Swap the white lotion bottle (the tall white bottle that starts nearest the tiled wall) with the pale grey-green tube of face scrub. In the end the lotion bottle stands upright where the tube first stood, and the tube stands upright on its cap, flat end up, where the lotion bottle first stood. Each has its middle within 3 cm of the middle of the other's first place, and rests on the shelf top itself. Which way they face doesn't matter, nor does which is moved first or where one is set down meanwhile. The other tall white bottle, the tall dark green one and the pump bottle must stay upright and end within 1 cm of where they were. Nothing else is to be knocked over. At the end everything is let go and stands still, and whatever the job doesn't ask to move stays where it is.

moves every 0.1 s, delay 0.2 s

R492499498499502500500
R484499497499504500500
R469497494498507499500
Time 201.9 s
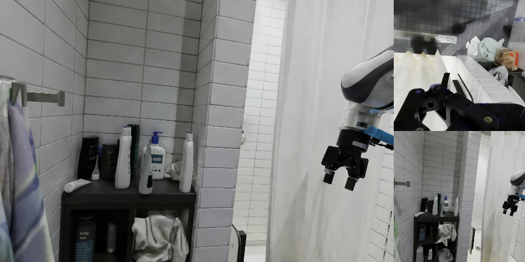C504 R605543403478597494408477468085e630442293

R457495492497509499500
R458495492498509500500
R456494491498510500500
R455493490498512500500
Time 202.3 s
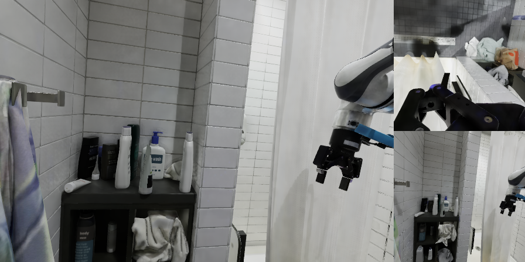C504 R597542402479598492406478473085e629442293

R452492489498513500500
R463493492499510500500
R463493492499511500500
R460492492499512500500
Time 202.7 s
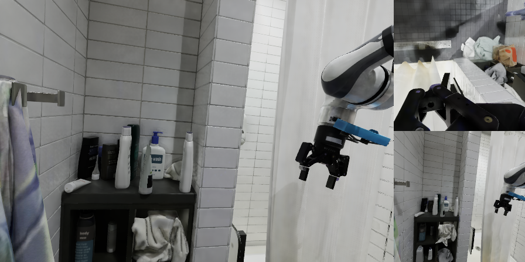C504 R585541399480598491404478483085e629442293

R454491492499514500500
R463492494499511500500
R462491495499511500500
R460489496499513500500
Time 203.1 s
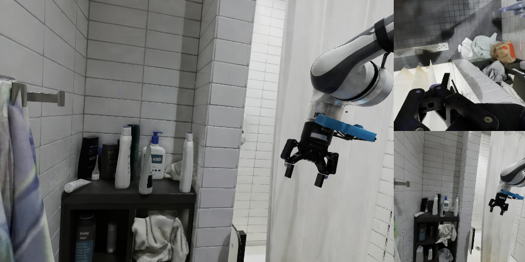C504 R574540396480598491402479493085e628442293

R453487496498514500500
R462489498499511499500
R461489499498512499500
R459488500498513499500
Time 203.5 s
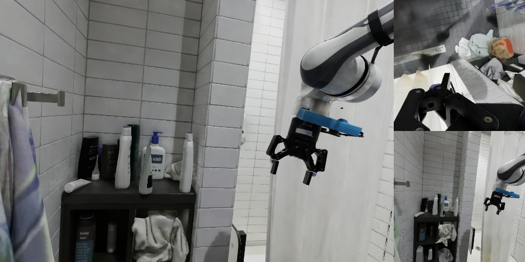C504 R563537393480598492402480504085e627441293

R452487500497515499500
R461489501498512499500
R459489503497513498500
R457488504497515498500
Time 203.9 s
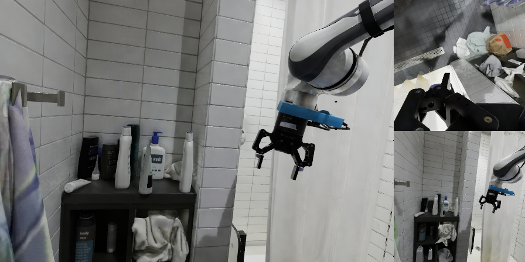C504 R552534391480598493403482515085e625440294

R451486504497517498500
R459489504497513499500
R458488505497513498500
R456487508497515498500
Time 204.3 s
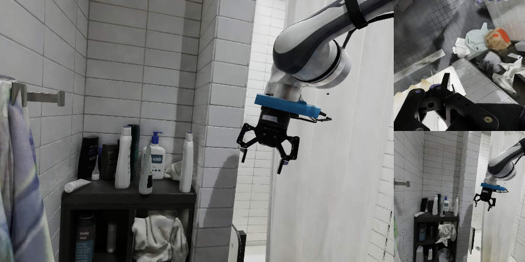C504 R542531390482598494405484528085e621439298

R451485509497517497500
R448483512497518496500
R449482516497519495500
R455482519497518494500
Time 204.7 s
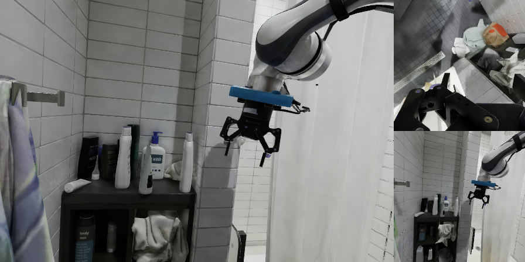C504 R530527390484599495410487541085e616437302

R460481525497518492500
R463479528498519491500
R465479529498518491500
R467478532499518491500
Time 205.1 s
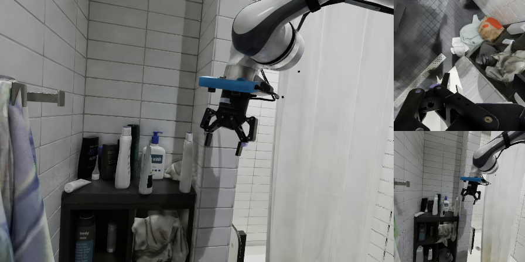C504 R517522393487599497418490556085e609435310

R468477535499518491500
R470476537500518492500
R472476540502518492500
R474477543503519493500
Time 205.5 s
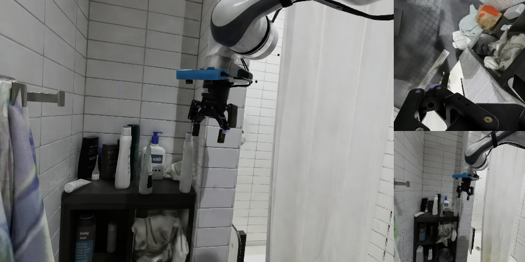C504 R507516401494600500428495569085e602434321

R478480539503517493500
R480482542505518494500
R483484545507519493500
R486487538506516494500
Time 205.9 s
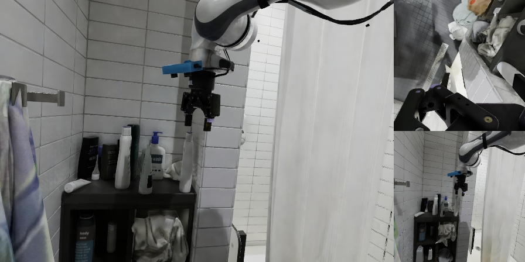C504 R500510411500600506440495580085e595436332

R488489540507516494500
R489490543509517494500
R491491537508515495500
R493493540509515494500
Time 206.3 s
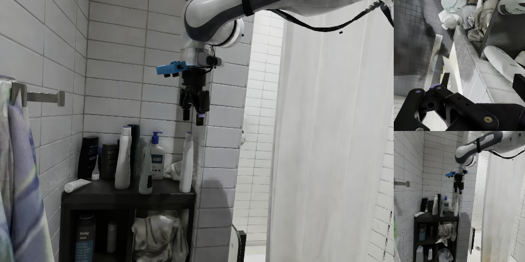C504 R497507423507599514453491588085e590439341

R496494541509515494500
R497494539509514494500
R498495536508513495500
R498496532507511496500
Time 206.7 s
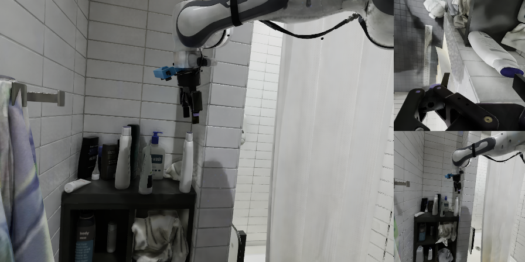C504 R496506434514596523465483592085e585442348

R499495527506510496500
R499495523506508497500
R499495518505507497500
R499496515504506497500
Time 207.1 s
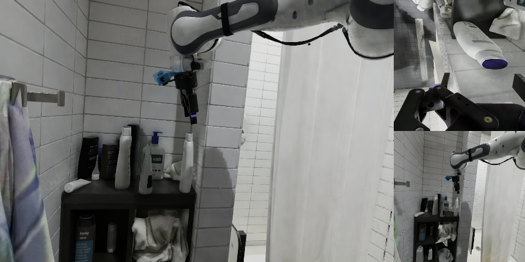C504 R496506442520594528473477593085e580446353

R500496513503505497500
R500496513503505498500
R501496513503505498500
R501496513503505498500
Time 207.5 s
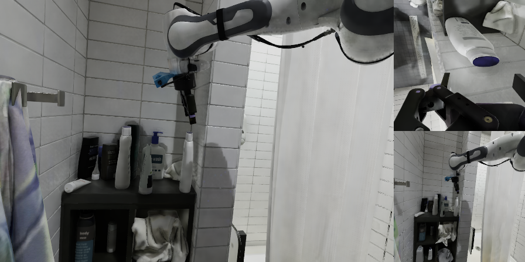C504 R496505446523592531476474594085e578448355

R500496509502504498500
R499496506502503498500
R499496504501503499500
R500496503
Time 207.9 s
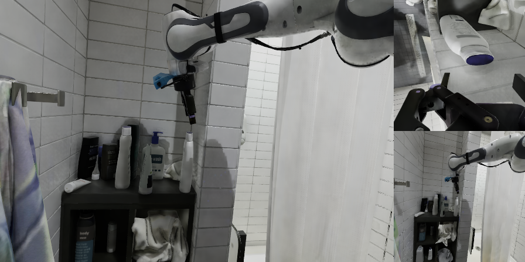C504 R496505449524592532478473594085e577449357

R501496503
R501497503
R500498503
R499499502
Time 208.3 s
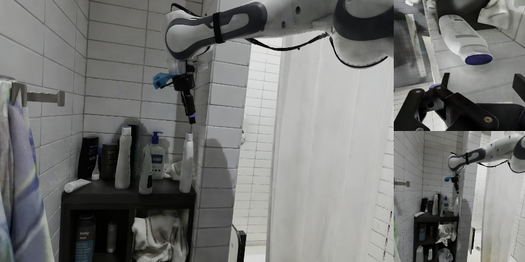C504 R496505449525591532479472594085e576450357

hold
hold
hold
hold
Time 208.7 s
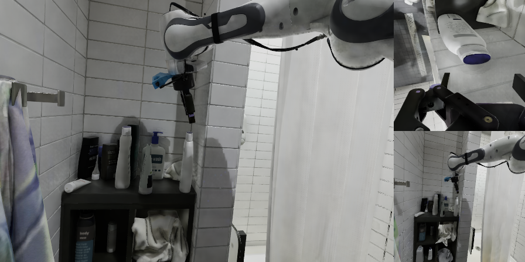C504 R496504450526591532480472594085e575450358

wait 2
R502508502499500499500
R503516505497501498500
R503527508494503497500
R503534510491503496500
R499528508492503498500
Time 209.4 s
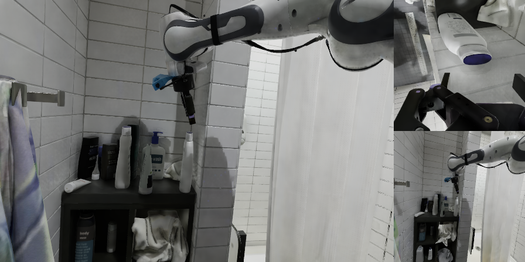C504 R496506450527591531481473594085e574451359

R497525506491502499500
R496521503490502500500
R496516500490501500500
R495514499490500501500
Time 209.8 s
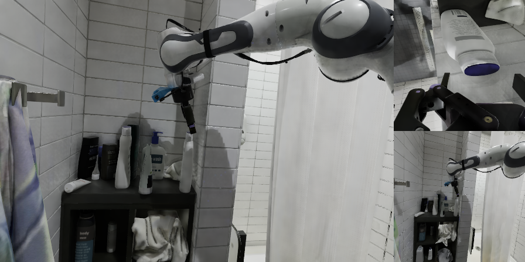C504 R498515453533591524484480597085e571457364

R494509499492499502500
R494505499493498503500
R495501499495498503460
R496500498496497503460
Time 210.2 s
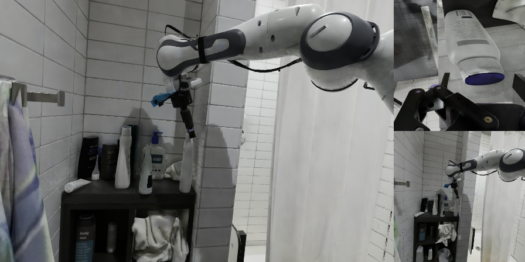C504 R498519453535592518487486598085e568461367

R496499497496497502460
R496500497496497502460
R497500498497498502460
R498501499498499501460
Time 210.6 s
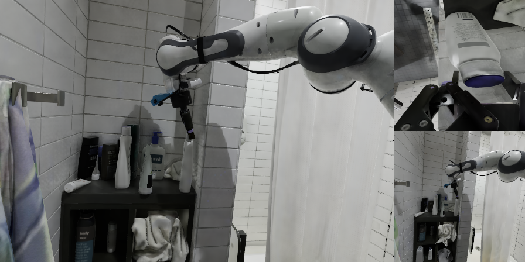C504 R497519453534593517486487598060e567462368

R499501500499499501460
R499501500499500500460
hold
hold
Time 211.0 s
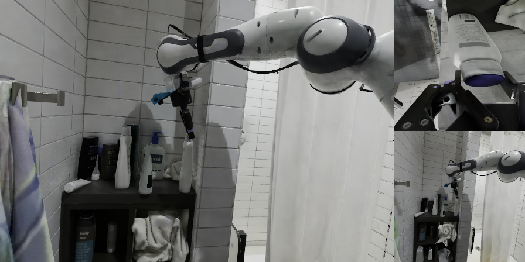C504 R497519453533593515485489598057e567463368

hold
hold
R500497500
R500494500
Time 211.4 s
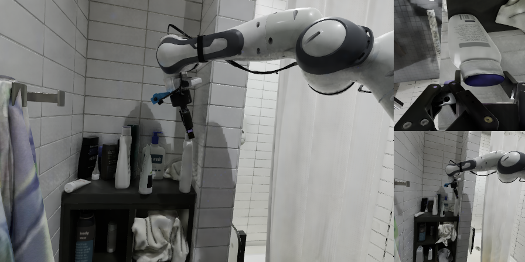C504 R497519453533593515485490598056e567463368

R501486500
R501479500
R501480501
R501483501
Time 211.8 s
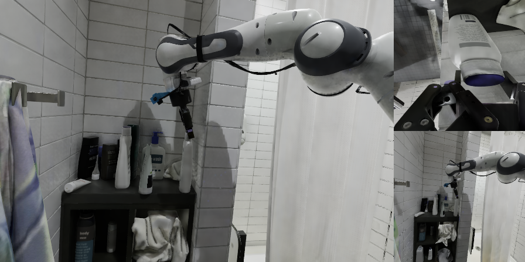C504 R497519453533593514485491598056e566464368

R501488501
R502491501
R502492502
R503492502
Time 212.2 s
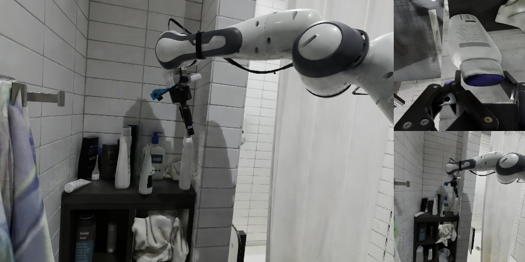C504 R496516452533593514485491598056e565465368

R502492501
R502494501
R502496500
R502498500
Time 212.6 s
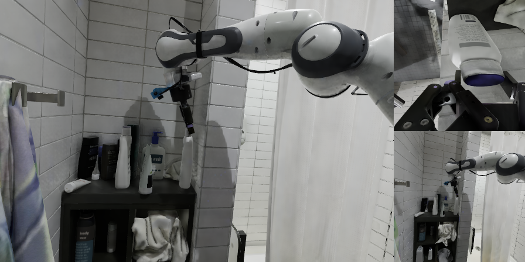C504 R496515453533593514485491598056e565465368

R502499500
hold
hold
hold
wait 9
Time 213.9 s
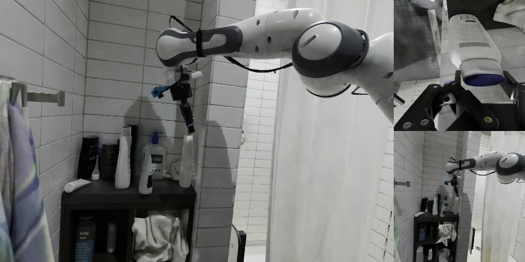C504 R497514453533593514485490598056e565465368

hold
hold
hold
hold
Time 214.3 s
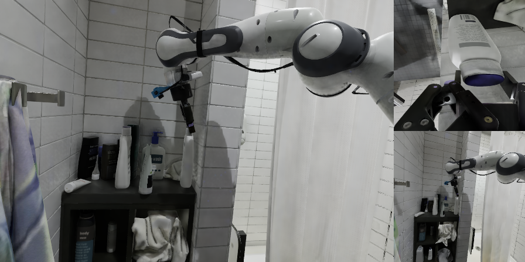C504 R497514453533593514485490598056e565464368

R495499500501495501490
R491498500501489501490
R485496501501482501490
R481495500502477501490
R478495500501474501490
R477495499501472501490
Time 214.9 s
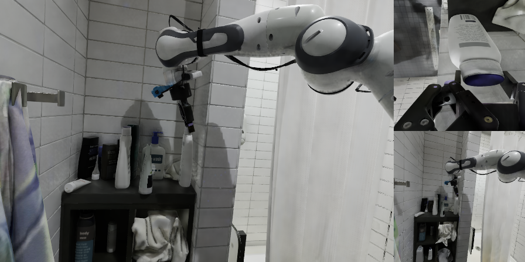C504 R495513453532593518475490596056e566463367

R477495500501471501490
R477496502500471501490
R478496503500471501490
R478496505499472501490
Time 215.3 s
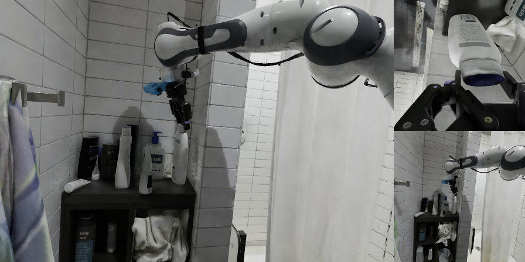C504 R489511453525593527450489586056e568459364

R477497507499472502490
R477497508499472502490
R476497509499471502490
R475497509499471501490
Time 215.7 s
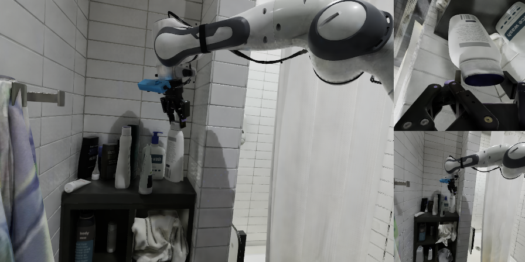C504 R483510454518593532427490568056e569458363

R474497510499471501490
R472498510499472502490
R470500512499472503490
R468503513499472503490
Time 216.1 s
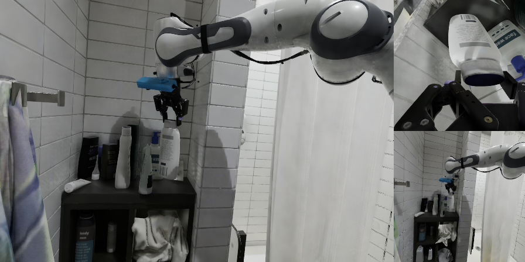C504 R477509456509593536411492544056e570457364

R467507514498472503490
R465509514498472503490
R465512513497474504490
R466514512497477505490
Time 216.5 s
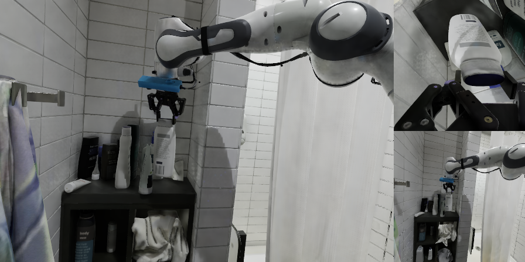C504 R471509458500593538402493517056e570458365

R471513510497483506490
R476513508497488506490
R480512506496491506490
R482510504496493506490
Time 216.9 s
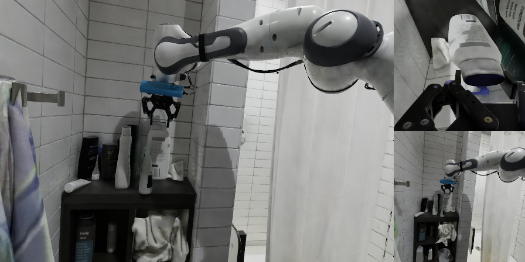C504 R465512460493593537400495496056e569461368

R483510504496495506490
R484508503497496506490
R486508503497497506490
R487509503497498506490
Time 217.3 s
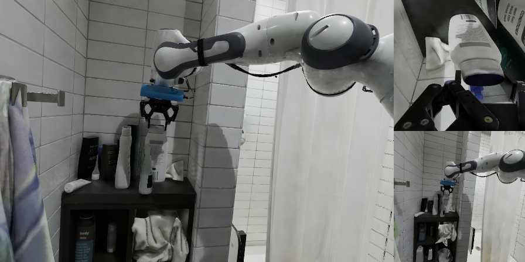C504 R463515460491593536401495489056e568462369

R488509502497498506490
R489508502496499505490
R490505501496499505490
R491503501497500505490
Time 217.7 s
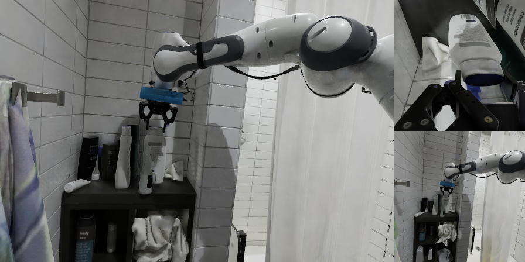C504 R461517460490593536401494487056e568463369

R490502501497500505490
R490501501497500506490
R490501501497500506490
R492502502497500505490
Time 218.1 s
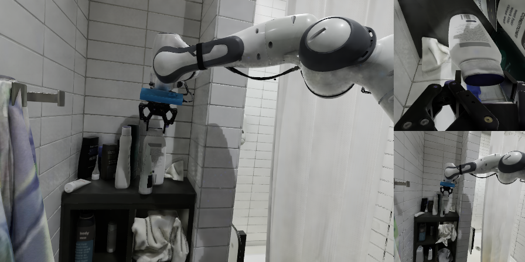C504 R461518460490593535401494486056e568463370

R495502502498500503490
R496501502
R496500501
R497499500
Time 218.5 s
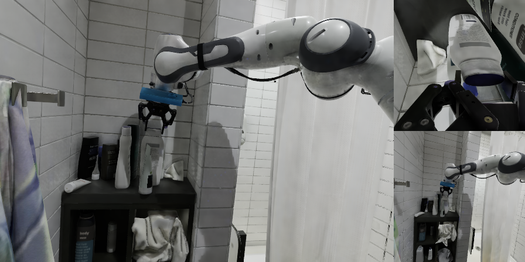C504 R460519460486593533401490487056e569464371

R499498500
hold
hold
hold
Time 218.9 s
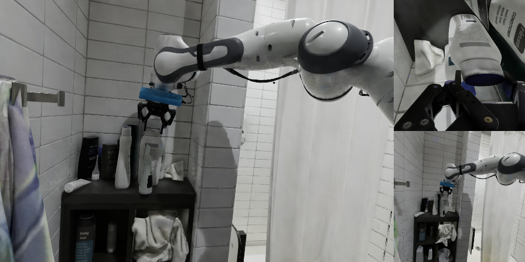C504 R459518461485593533402489487056e568465371

hold
hold
R501501499500500499529
R501501499500500499529
R501501499500500499529
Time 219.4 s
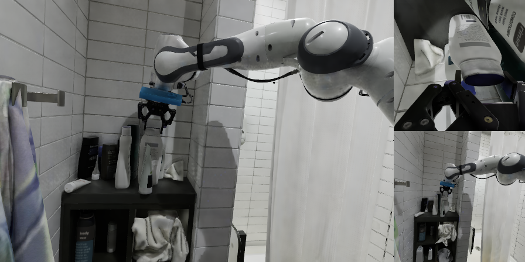C504 R459518461485593533402489486056e568465371

R501501499500500499521
R502503499499500499512
R503504499
R503504500
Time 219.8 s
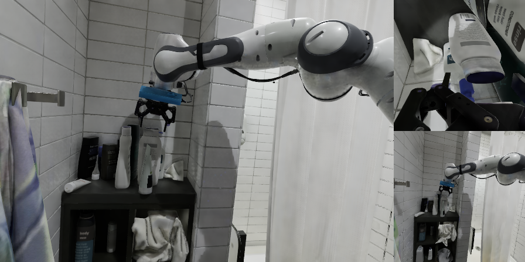C504 R458517461485593533402489486084e568465371

R502503500
R501502500
hold
hold
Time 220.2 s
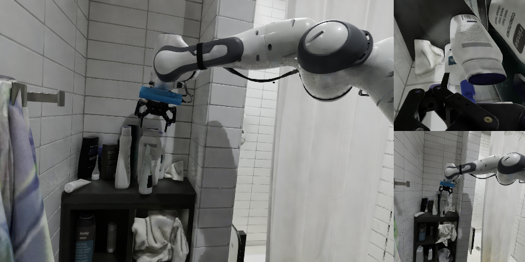C504 R459518460485593532402489486085e568465371

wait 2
R501495493502499500500
R503489486503499500500
R505482474506497499500
R509477462509495499500
R510479465508496499500
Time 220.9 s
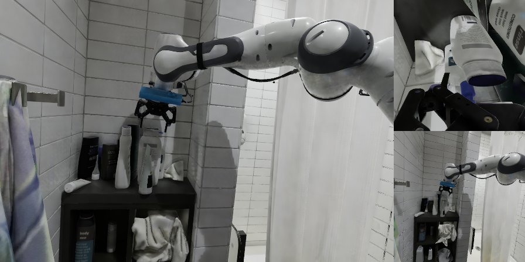C504 R459518459485593532402490485085e569463370

R513490459511494498460
R515501458513494498460
R515508463512494498461
R517514467512495498471
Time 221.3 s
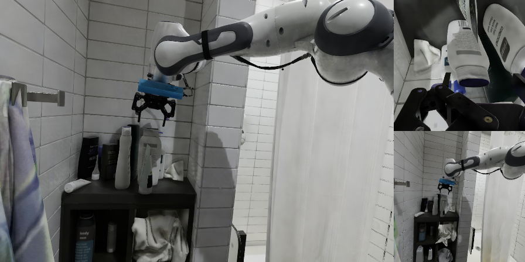C504 R458512450483591537403491478077e573456363

R517514473512496499481
R515514478511497499491
R514512481510498500500
R512509484509498500500
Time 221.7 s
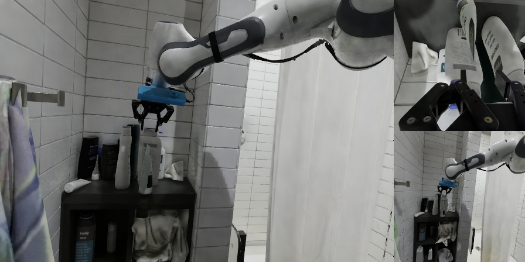C504 R459516441482588544405495470042e577449357

R510506487508499501500
R509505488507499501500
R507504489507499501500
R506504489507499501500
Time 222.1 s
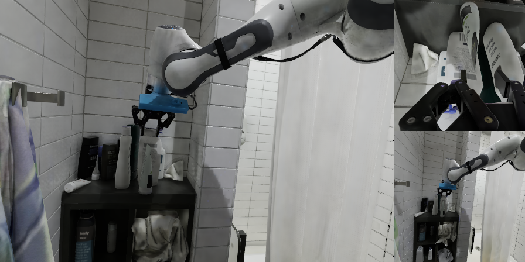C504 R461519437481586548406497467042e579446353

R505504488507499502500
R505503490506499502500
R505501491505500502500
R505499493504500502500
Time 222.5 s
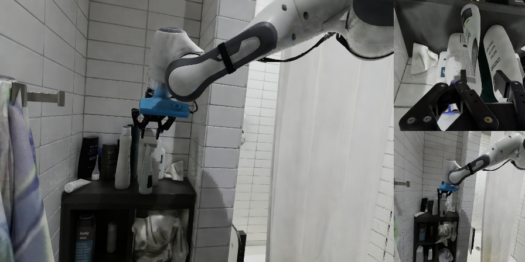C504 R461521436480584550406499465042e580445352

R504498494504500502500
R504498495504500502500
R504499495503500501500
R504499495
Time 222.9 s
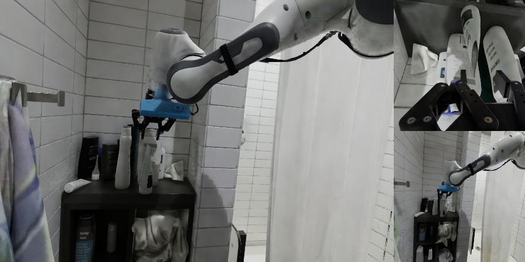C504 R461521435480584551406499465042e580445351

R503499496
R502499498
hold
hold
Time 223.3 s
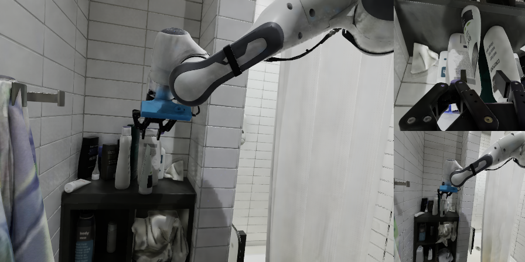C504 R462521434479582553406499465042e581444350

R499501502
R499501502
R498501502
R498501501
R498501501
R498501501
R498500501
R497508504
R497515506
R495525510501499500500
R494532512
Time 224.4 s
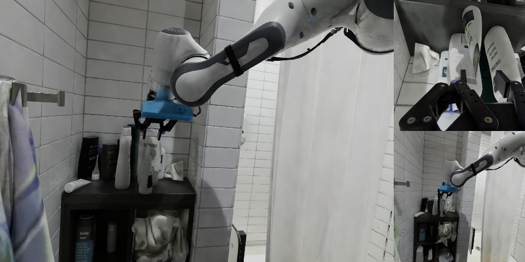C504 R463521434479582553406499465042e582444350

R494534511501498500500
R493532509
R494521504
R494514502
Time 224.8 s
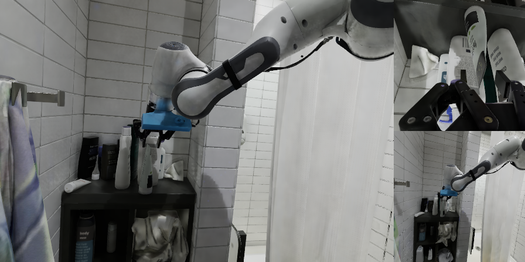C504 R462529437478582554407500463042e580446353

R494510502
R495505501
R495503501
R496501501501500500460
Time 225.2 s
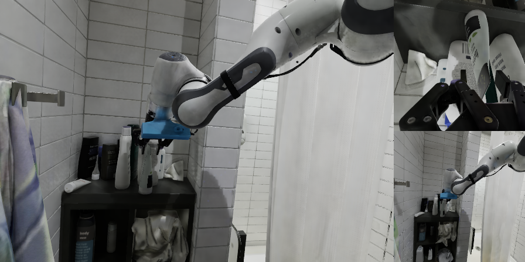C504 R462534438478582553407500462042e578448355

R496500501501500500460
R496500501500500500461
R496500501500500500471
R496500501500500500481
